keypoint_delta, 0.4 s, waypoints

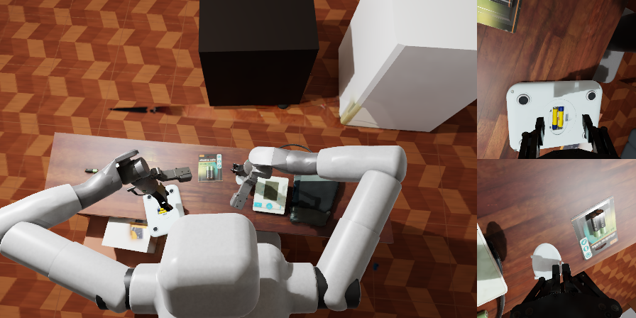R -13 1131 314, -31 94 14, -90 -34 27, 4. L -263 1127 213, 20 97 -15, 36 -21 -91, 51. Camera 1214, -1 95 31, 100 1 0

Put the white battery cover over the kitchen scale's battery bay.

R513496495467487513477485509 L506494521526484489519499492
